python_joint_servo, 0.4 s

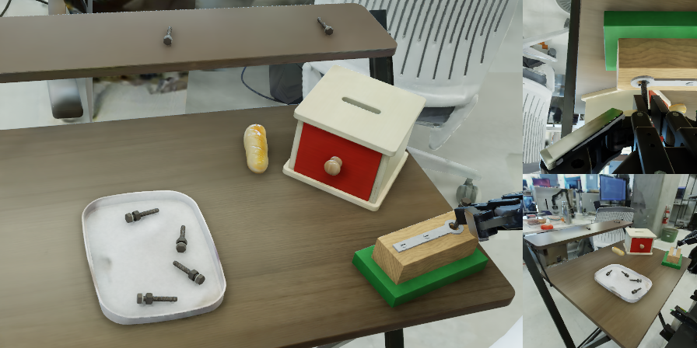R joints -18 29 -17 -127 101 135 -144, 536 -249 89, 68 28 -68, -38 93 0, 13. Camera -97 213 690, 74 -22 -63, -17 -98 15
arm.servo_j([-0.314, 0.498, -0.296, -2.215, 1.763, 2.364, -2.512])
arm.gripper.move(0.013)

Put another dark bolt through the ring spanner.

arm.servo_j([-0.315, 0.508, -0.295, -2.209, 1.776, 2.363, -2.520])
arm.gripper.move(0.000)
